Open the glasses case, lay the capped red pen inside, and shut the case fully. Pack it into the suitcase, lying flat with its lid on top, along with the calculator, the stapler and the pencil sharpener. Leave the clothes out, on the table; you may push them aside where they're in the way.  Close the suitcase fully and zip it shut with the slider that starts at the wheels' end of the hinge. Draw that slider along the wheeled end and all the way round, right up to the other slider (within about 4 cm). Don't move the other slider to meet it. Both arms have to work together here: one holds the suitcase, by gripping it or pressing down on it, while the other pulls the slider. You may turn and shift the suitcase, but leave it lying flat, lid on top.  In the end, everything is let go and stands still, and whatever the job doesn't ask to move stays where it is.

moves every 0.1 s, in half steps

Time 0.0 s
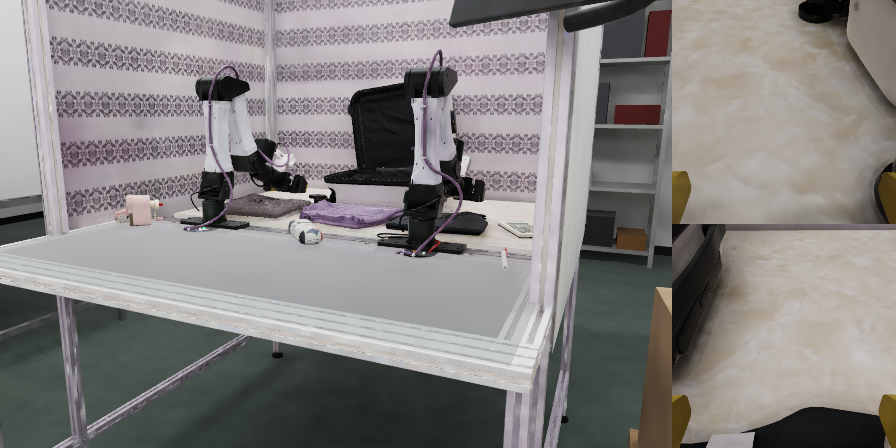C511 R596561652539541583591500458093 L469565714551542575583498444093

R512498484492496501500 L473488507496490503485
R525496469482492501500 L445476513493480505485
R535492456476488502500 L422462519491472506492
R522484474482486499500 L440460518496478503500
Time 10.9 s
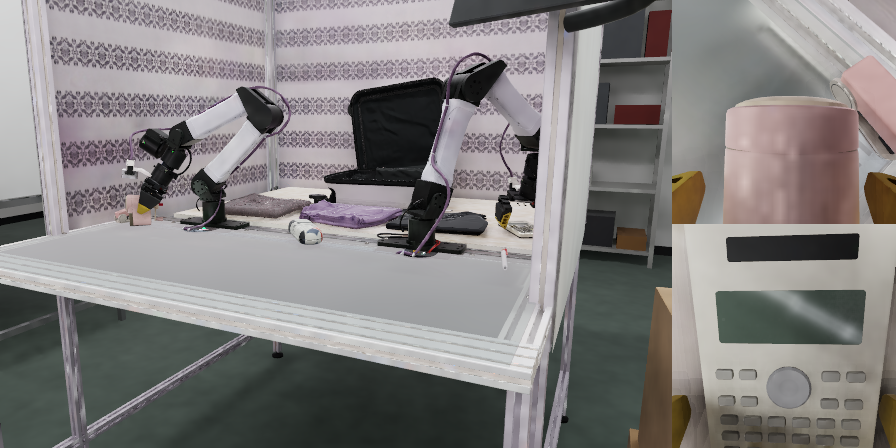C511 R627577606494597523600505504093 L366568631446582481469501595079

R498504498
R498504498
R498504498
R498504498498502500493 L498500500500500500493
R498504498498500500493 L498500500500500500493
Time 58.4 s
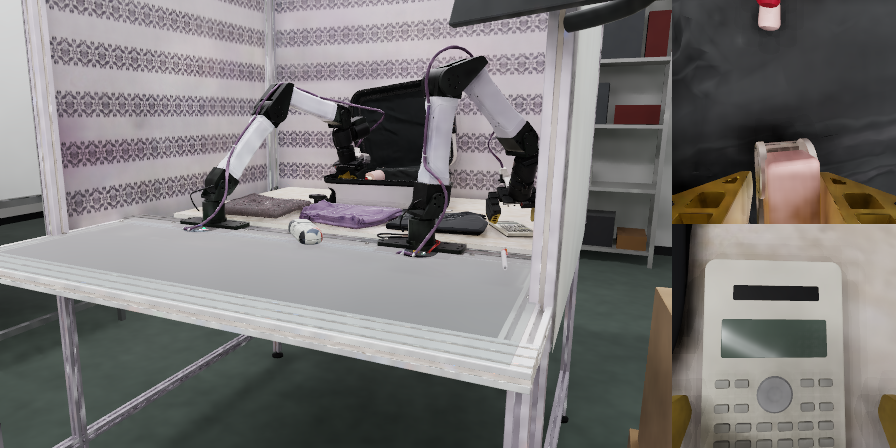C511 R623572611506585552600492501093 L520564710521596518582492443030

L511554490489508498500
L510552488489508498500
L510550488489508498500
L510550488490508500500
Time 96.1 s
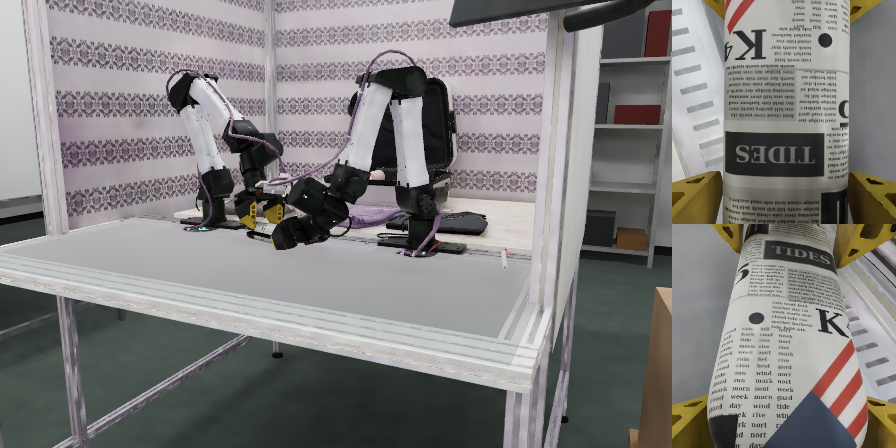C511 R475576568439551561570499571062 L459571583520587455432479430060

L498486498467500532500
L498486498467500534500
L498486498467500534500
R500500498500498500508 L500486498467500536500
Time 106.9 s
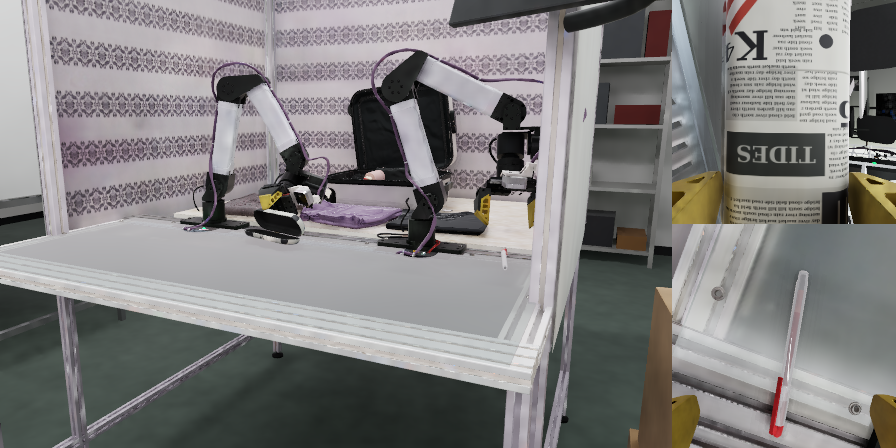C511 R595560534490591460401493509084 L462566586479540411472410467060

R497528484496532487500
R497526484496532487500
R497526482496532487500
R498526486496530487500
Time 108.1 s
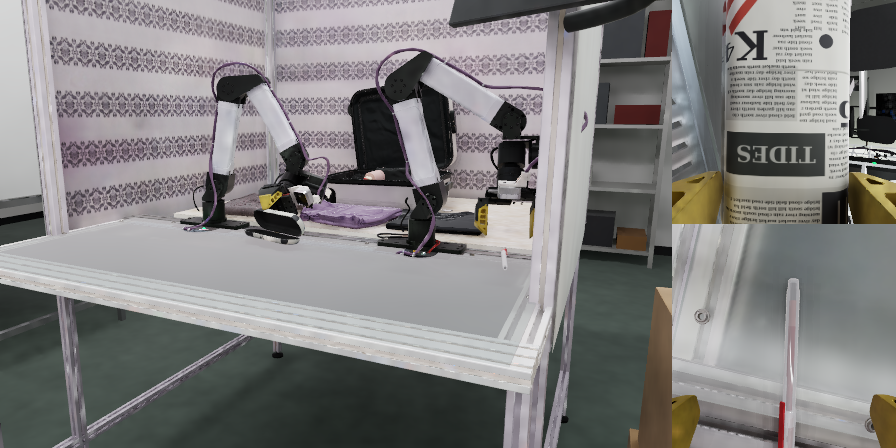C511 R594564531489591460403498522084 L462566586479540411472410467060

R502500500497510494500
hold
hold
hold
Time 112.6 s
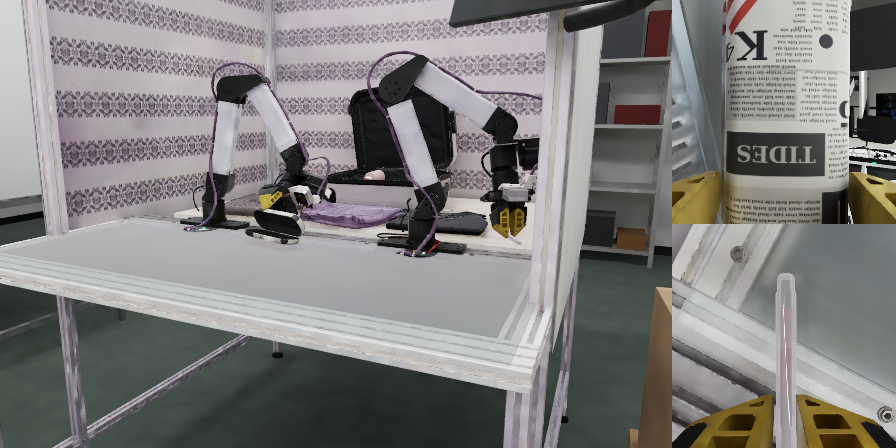C511 R599567540502591458400498492009 L462566586479540411472410467060

R531466568498448498500
R529466568499448496500
R526466571499448496500
R522466573499448494500
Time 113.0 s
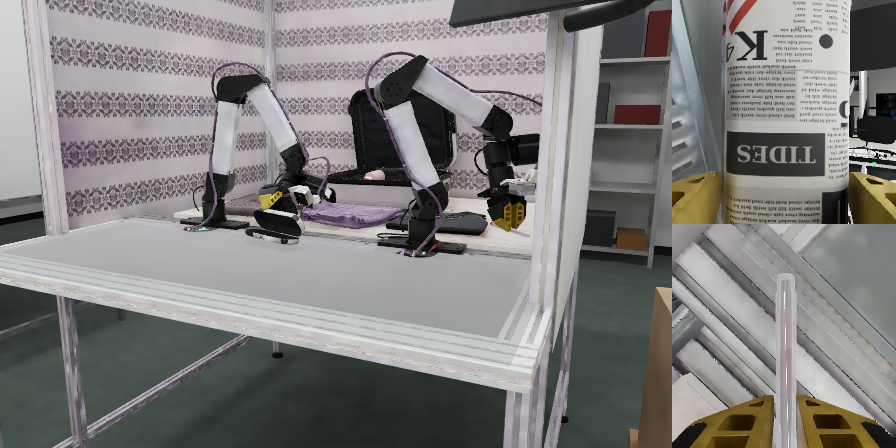C511 R602565551513590459406498465009 L462566586479540411472410467060

R518466574499448496500
R512466575499448496500
R508466574499448496500
R504464576501448494500
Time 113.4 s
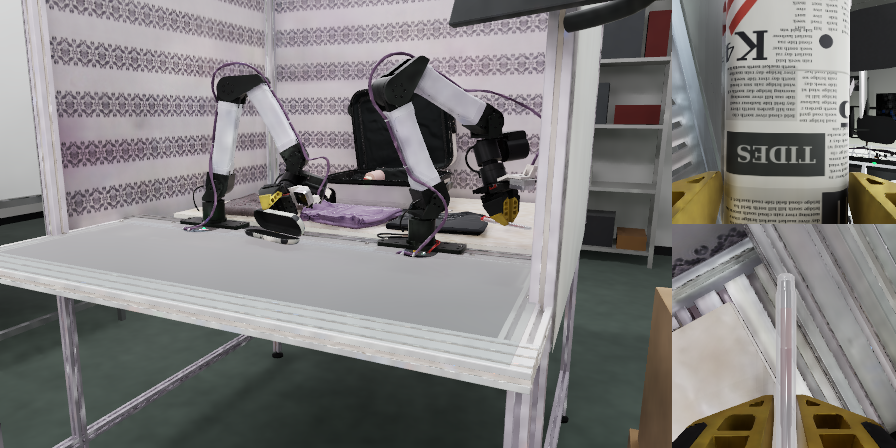C511 R604564563524590464420497440009 L462566586479540411471410467060

R503464577501448494500
R496464576501448494500
R492464574503448493500
R486464573503448493500
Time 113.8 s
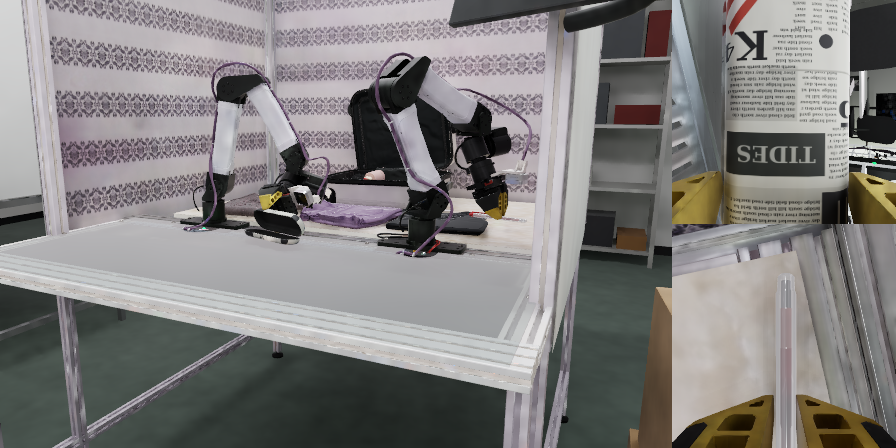C511 R602563575533590473440497420009 L462566586479540411471410467060

R482464574503448493500
R476466573503448493500
R473466569503448493500
R470466566503448493500
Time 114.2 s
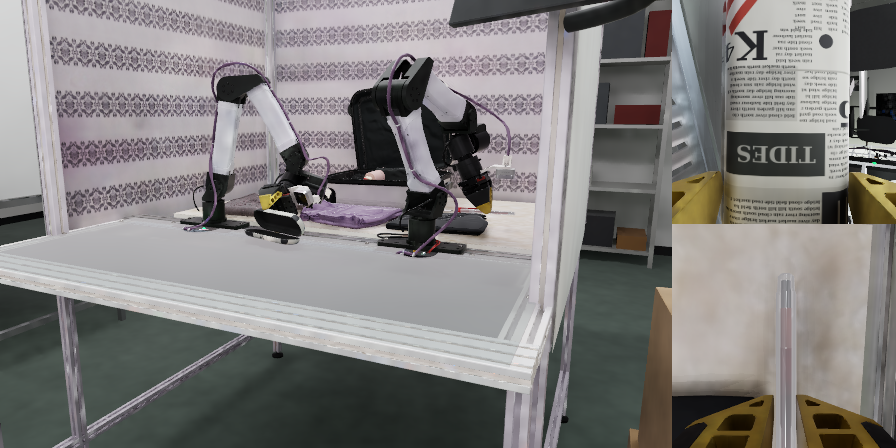C511 R598561586540590484466498406009 L462566586479540411471410467060

R466466564503448495500
R461468561503448495500
R457466560505448495500
R453466558505448495500
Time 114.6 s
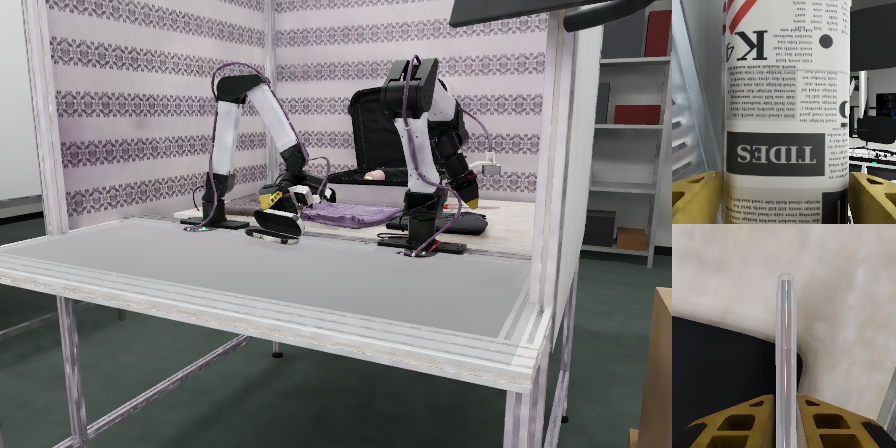C511 R592561594544590494490498401009 L462566586479540411471410467060

R450466555505448495500
R447466549505448495500
R445466548508448497500
R442464544508450497500
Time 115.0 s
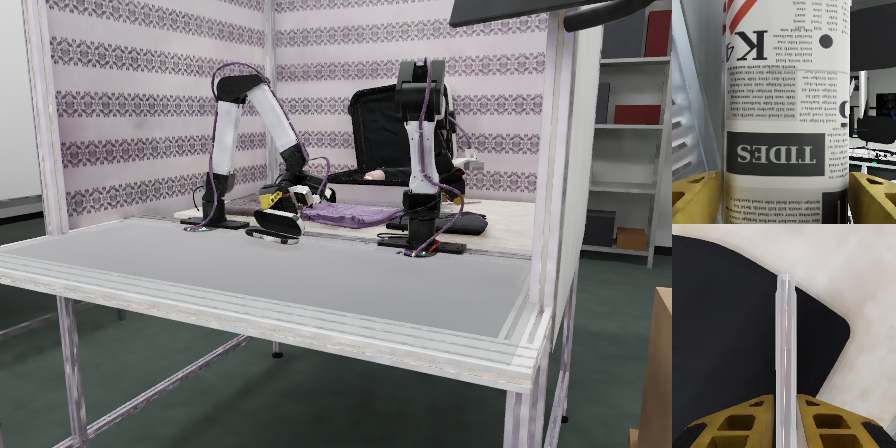C511 R583559603544589508522498402009 L462566586479540411471410467060

R440466540508448497500
R437466537508448497500
R435466533508448497500
R434466527508448499500
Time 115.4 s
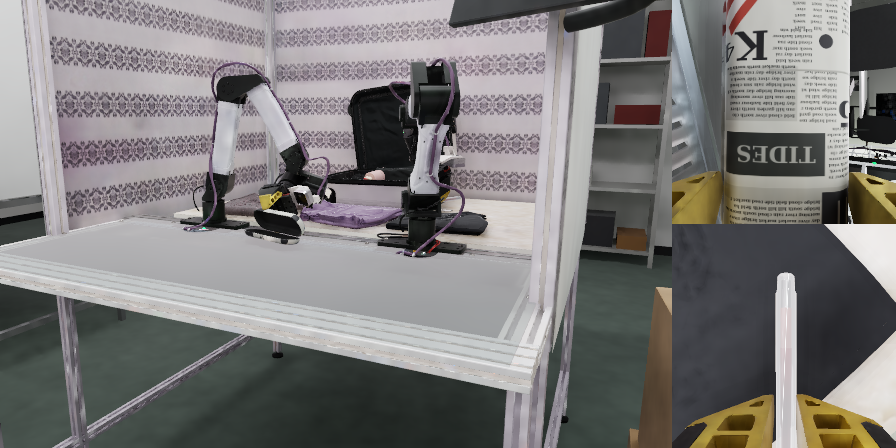C511 R572558608541589521549498413009 L462566586479540411471410467060

R433466523508448499500
R432466519508448499500
R428466516508448501500
R427466512508448501500
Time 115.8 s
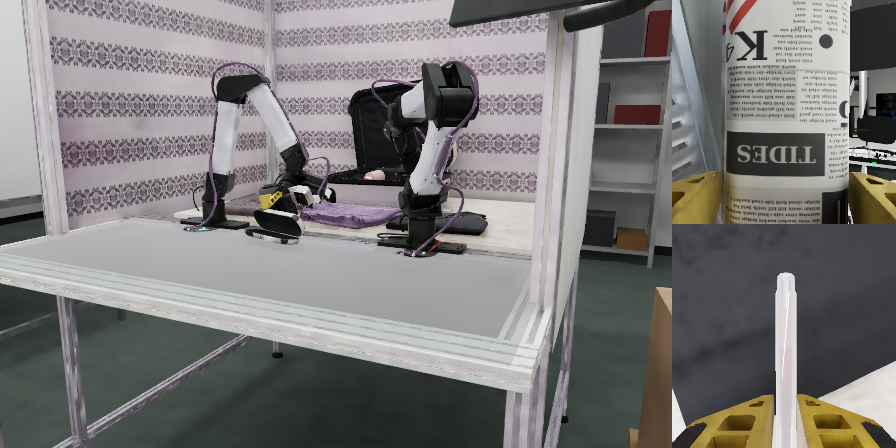C511 R561557611534589532571498430009 L462566586479540411471410467060

R426466508510448500500
R428464504511448502500
R429464500511448502500
R430466493509448503500
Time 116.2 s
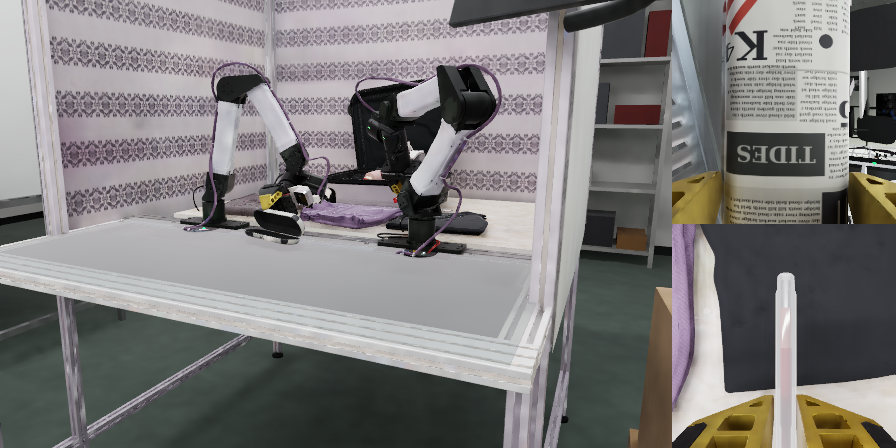C511 R550555611524588541588499453009 L462566586479540411471410467060

R429466489509448503500
R431466485509448503500
R430466481509448505500
R433464477509448505500
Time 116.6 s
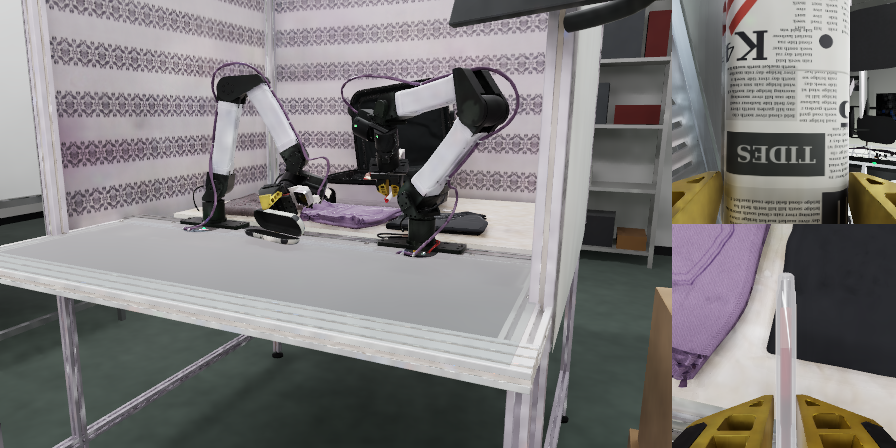C511 R539554608511587547598498480009 L462566586479540411471410467060

R435464474509448507500
R438464468509448507500
R441464461507448507500
R442466455508448509500
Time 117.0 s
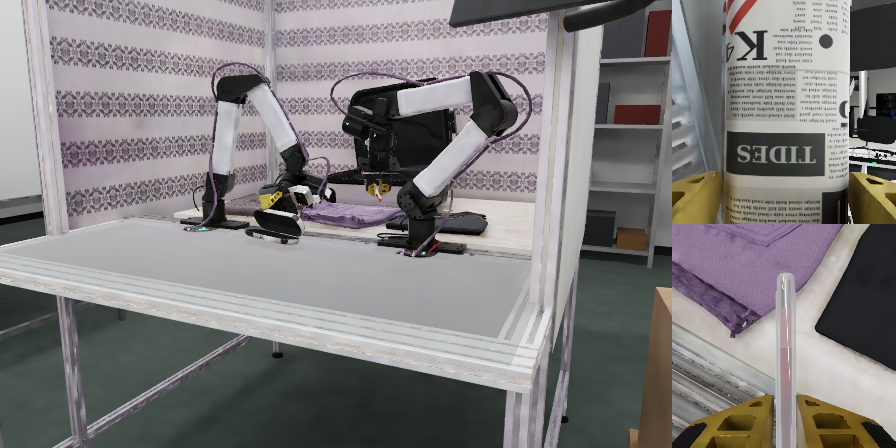C511 R530553602497587550600498508009 L462566586479540411471410467060

R442466453506448509500
R439466449504448510500
R437466448502450510500
R432464442498450512500
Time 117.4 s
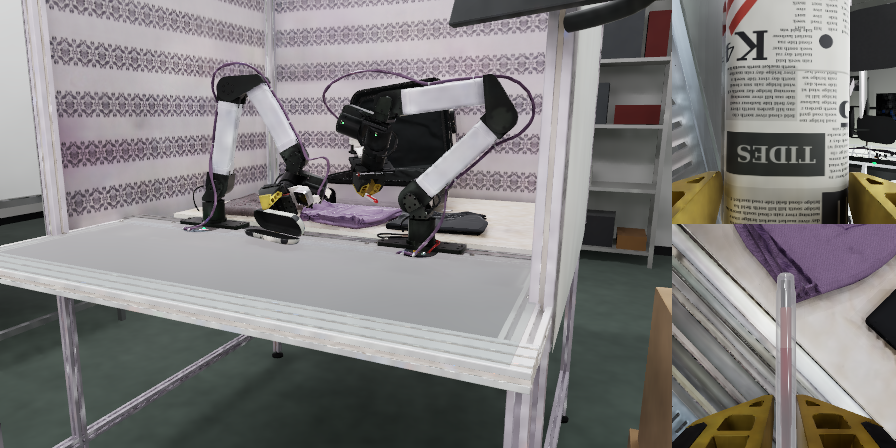C511 R521552593483586547593498536009 L462566586479540411471410467060

R427462437494452515500
R442466453494466515500
R441470447490468516500
R433472438486470516500
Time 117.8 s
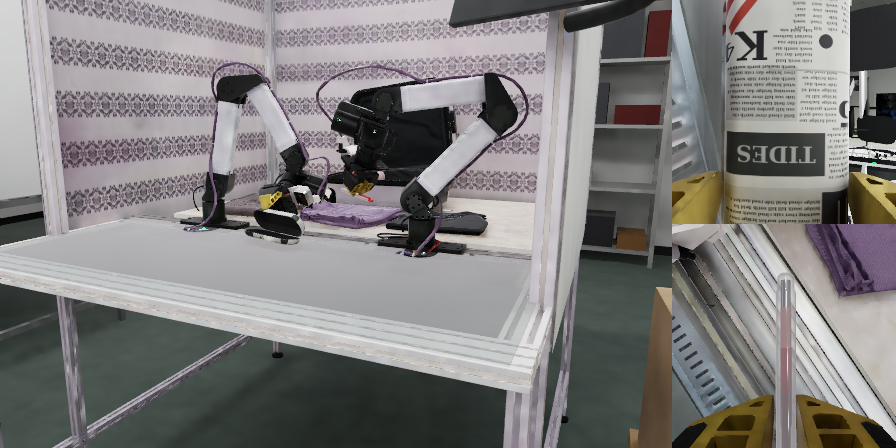C511 R515551586475588541585499553009 L462566586479540411471410467060

R424468431483468519500
R422466422479470522500
R425466415477472522500
R426466407475470522500
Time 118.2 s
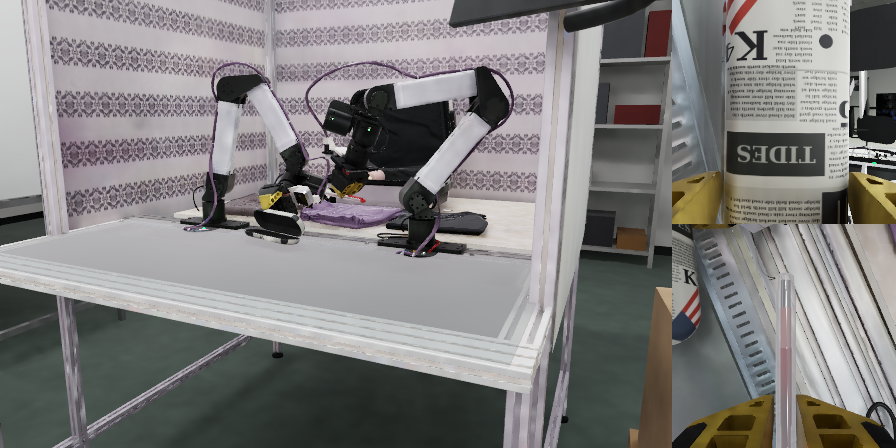C511 R507551576468590530574503568009 L462566586479540411471410467060

R431466402473472521500
R439466399473474519500
R442466394472474517500
R454464418476484516500
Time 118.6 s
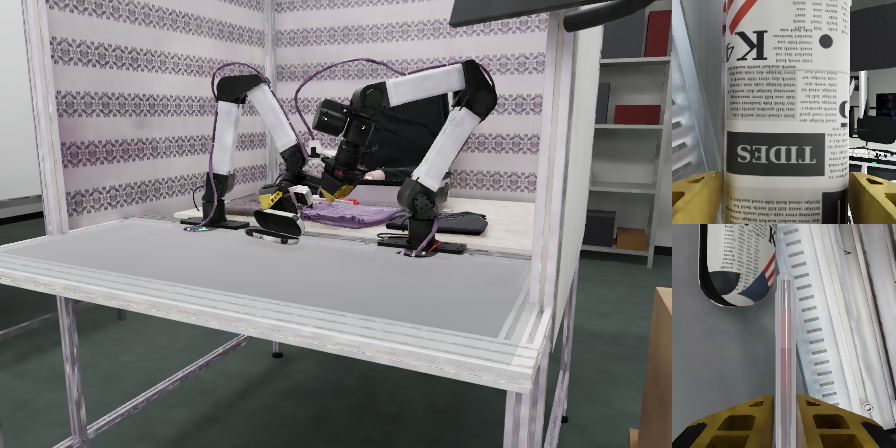C511 R501551563465592518562508578009 L462566586479540411471410467060

R440466429485490509500
R426466433494492501500
R422466434498492498500
R419472463509500494500
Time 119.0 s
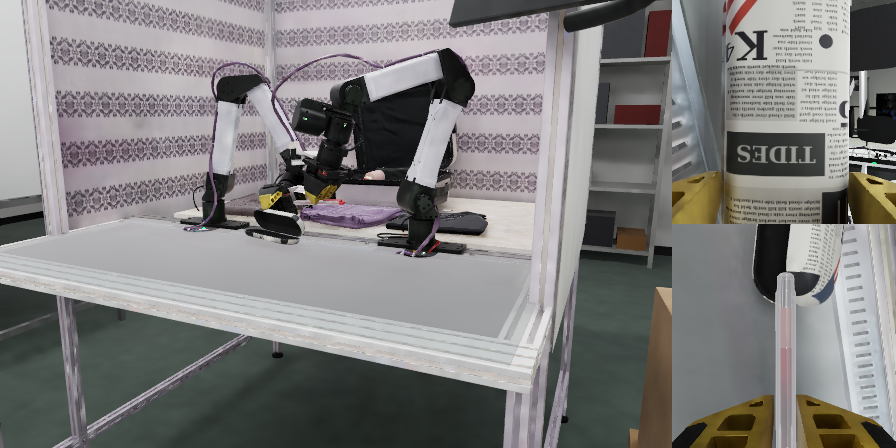C511 R492551555471594516558504582009 L462566586479540411471410467060

R420472497521510492500
R414476520531514491500
R421490537538516484500
R453490536531514489500
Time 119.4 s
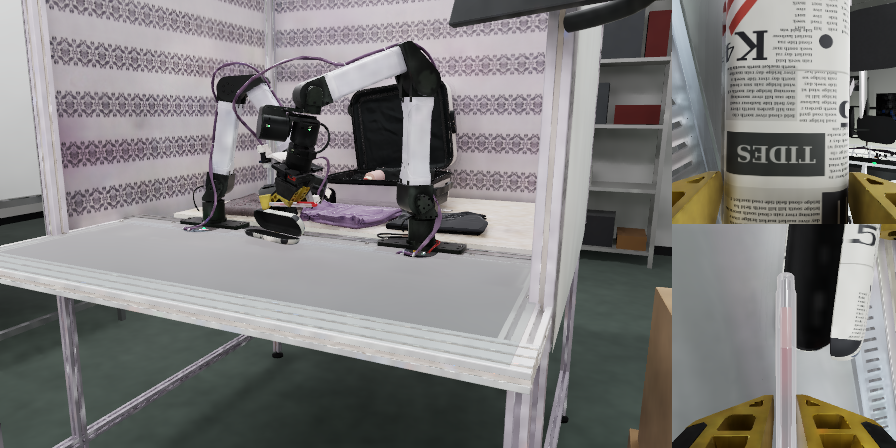C511 R477552555479593530560488579009 L462566585479540411471410467060

R460492541531514489500
R464490538531512489500
R456494538530510487500
R463498534528510487500
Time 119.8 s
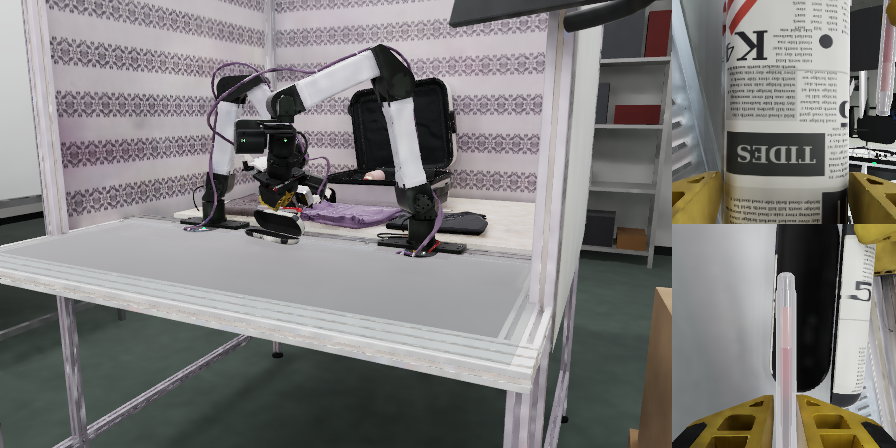C511 R471555560487590541561475575009 L462566585479540411471410467060

R475494533525508490500
R482488527521506492500
R485486523517506495500
R489486520515504495500
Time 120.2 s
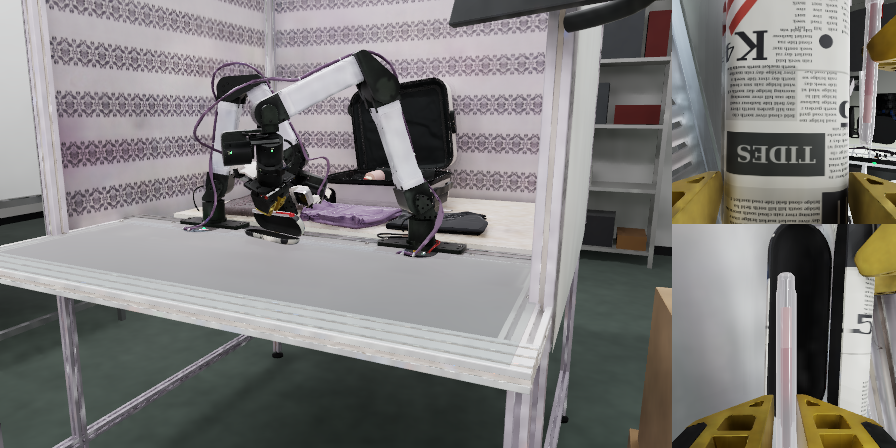C511 R467558563493587549561464571009 L462566585479540411471410467060

R489488518513504496500
R490488516513504496500
R488488516513504496500
R490486514513504496500
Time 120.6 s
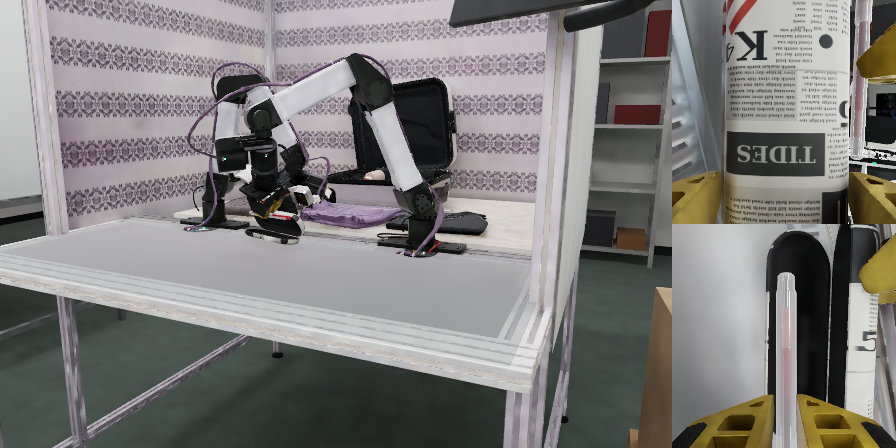C511 R464560565495584554560460569009 L462566585479540411471410467060

R494482513510504496500
R500480510508504499500
R501478508508504499500
R503478506506504499500
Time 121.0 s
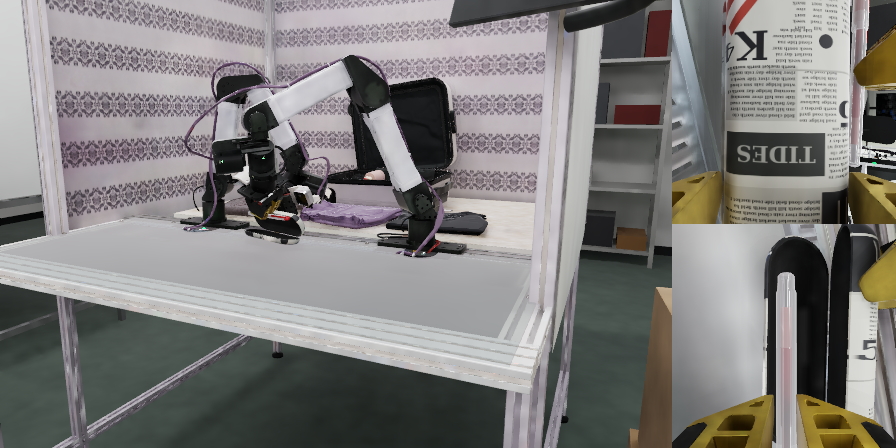C511 R464560566497584555560458568009 L462566585479540411471410467060

R503478506506504499500
R503480506506504499500
R503484504
R503490504
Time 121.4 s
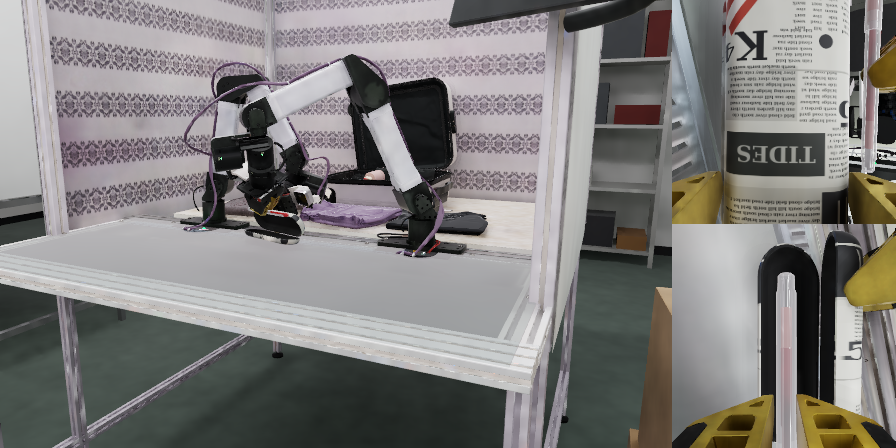C511 R464558566497582557561457566009 L462566585479540411471410467060

R502496502
hold
hold
hold
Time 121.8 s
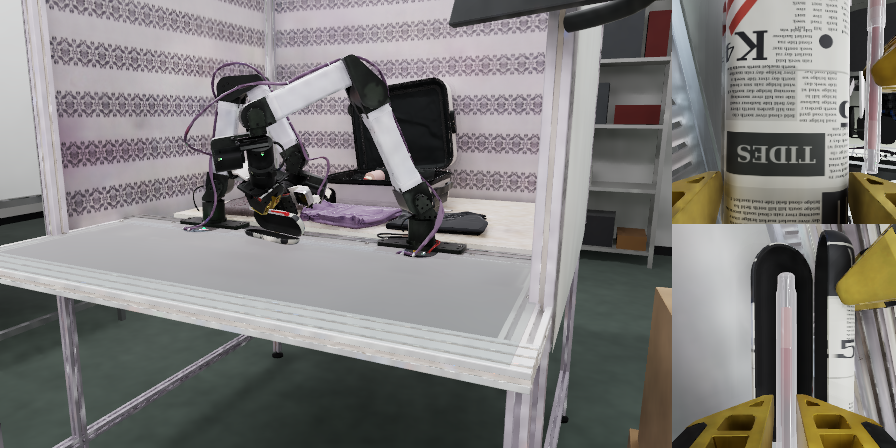C511 R464557567499582557561455565009 L462566585479540411471410467060

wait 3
R490510504504498497500
R484518511509498494500
R480522513511500492500
R485520517511500490500
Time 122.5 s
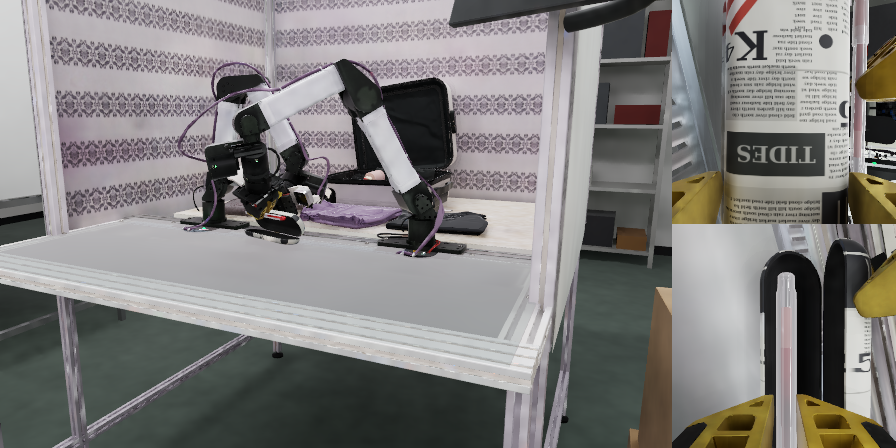C511 R461560567500580560560452564009 L462566585479540411471410467060

R489512518509500492500
R493508519509500492500
R495506517509500492500
R495508517509500492500
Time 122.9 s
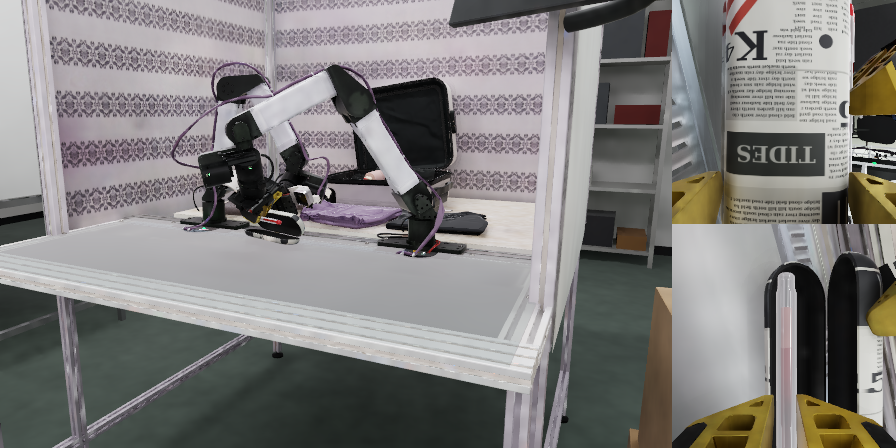C511 R459562568502577563559448562009 L462566585479540411471410467060

R495510517509500492500
R499506516507500493500
R502502512505500495500
R504498510
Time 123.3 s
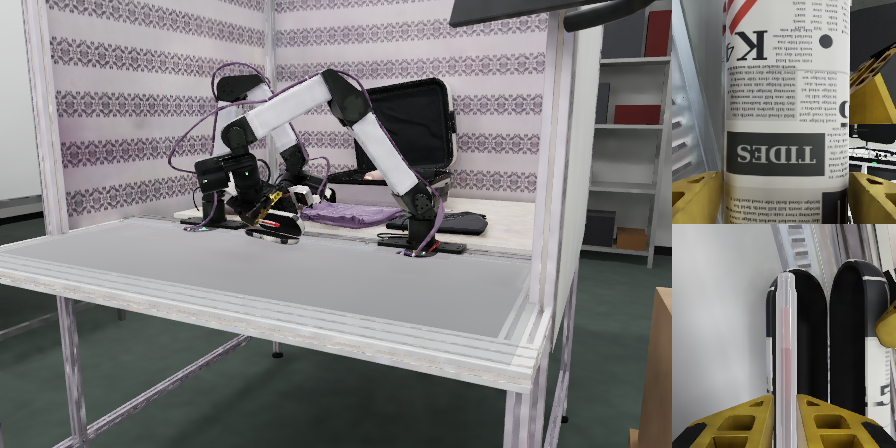C511 R458564570503576565558445561009 L462566586479540411471410467060

R504496510
R503498508
R505498507
R505498505
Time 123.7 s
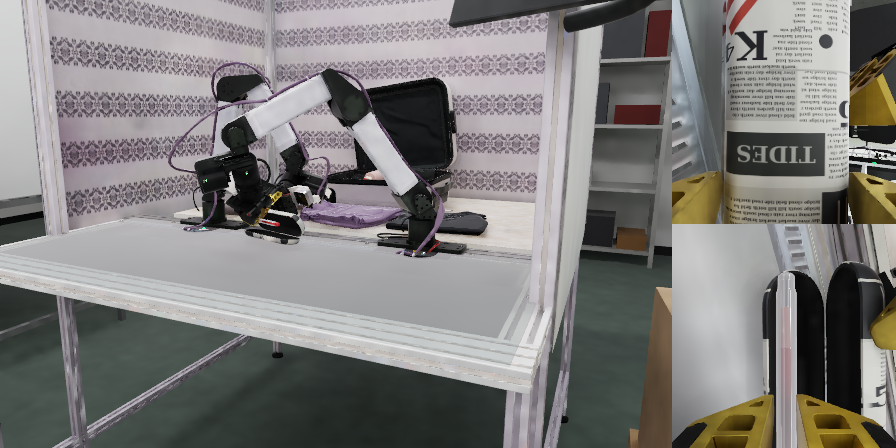C511 R458563570504575566558445560009 L462566586479540411471410467060

R503500506
hold
hold
hold
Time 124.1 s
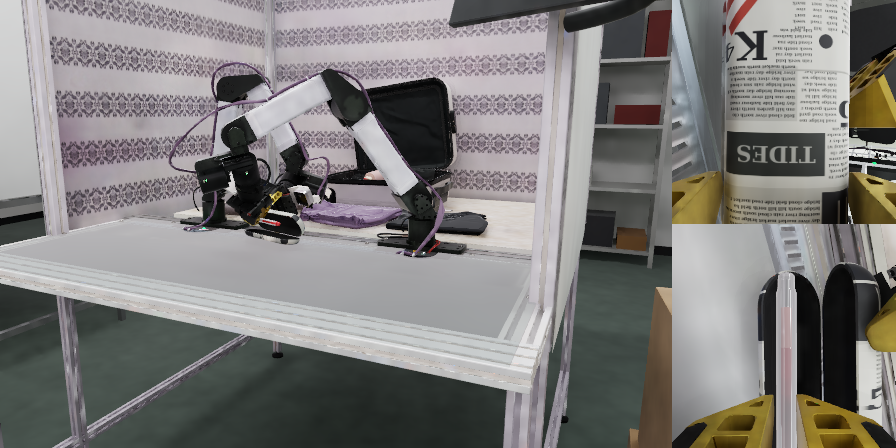C511 R458563571504575566558444560009 L462566586479540411471410467060

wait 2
R508516513
R512530524
R515536528
R508532525
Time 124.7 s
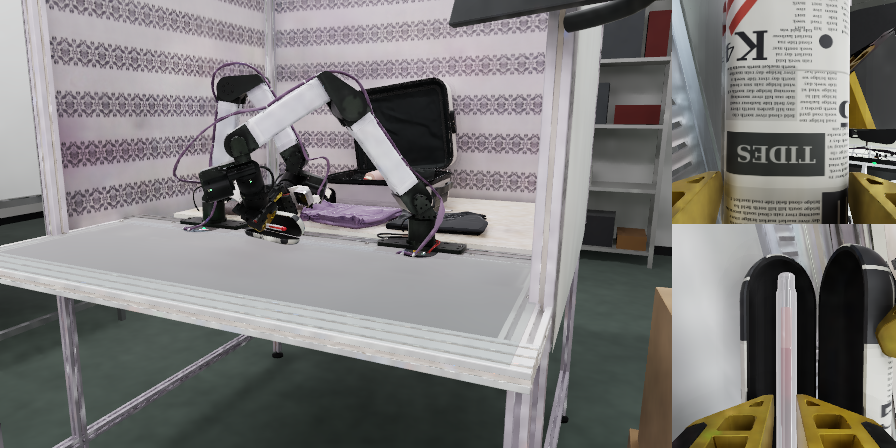C511 R462568574509574567555440559009 L462566586479540411471410467060

R496522515498498511500
R494516511496498511500
R493508507496498513500
R493506507498500512500
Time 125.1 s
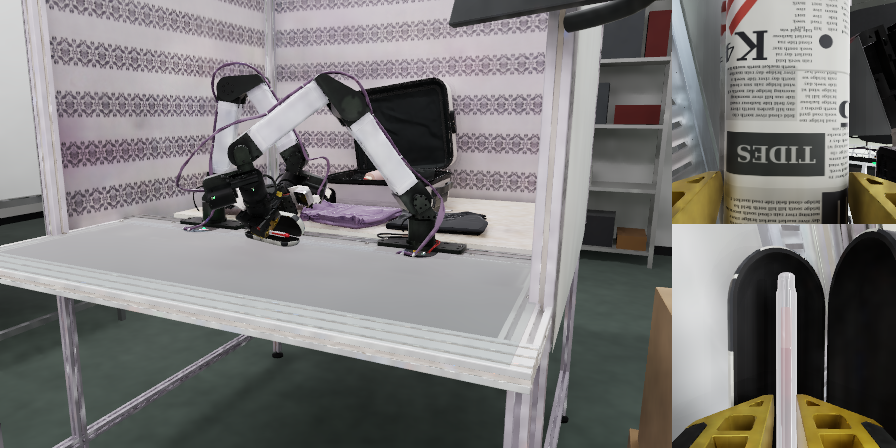C511 R463572577509574567554440559009 L462566586479540411471410467060

R495504505498500512500
R497506505496500513500
R499510506496500513500
R501512504496500511500
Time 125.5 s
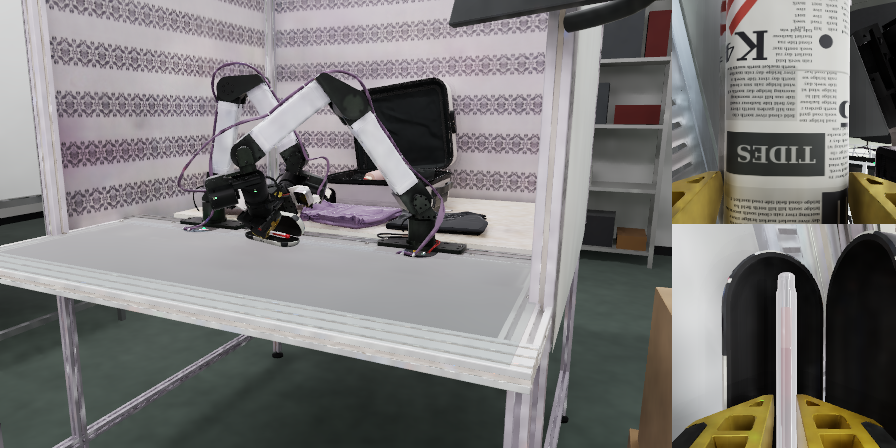C511 R463572578507573568554440559009 L462566586479540411471410467060

R501512504495502509500
R500512502493502507500
R500512502493502507500
R500512502493502507500
